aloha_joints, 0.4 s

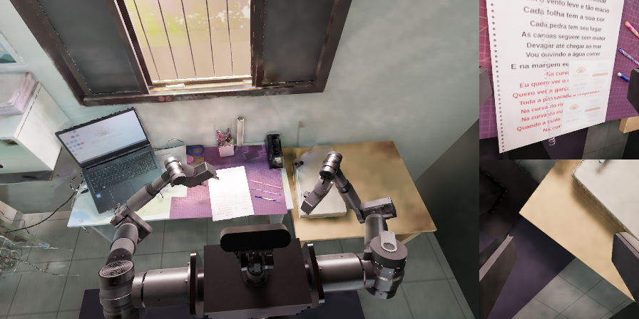R joints 151 -65 -117 -107 69 141 15, 342 -311 146, 0 0 -100, 66 -75 0, 52. L joints -133 -75 143 -108 -48 90 -76, 519 147 148, 19 -43 -88, 12 -88 46, 69. Camera -159 38 1314, 56 -3 -83, -8 -100 -2
[-2.317, -1.317, 2.496, -1.887, -0.830, 1.568, -1.334, 0.86, 2.630, -1.143, -2.047, -1.869, 1.204, 2.465, 0.266, 0.65]

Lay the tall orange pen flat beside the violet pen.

[-2.317, -1.069, 2.390, -2.031, -1.006, 1.592, -0.926, 0.87, 2.630, -1.143, -2.047, -1.869, 1.204, 2.465, 0.266, 0.64]
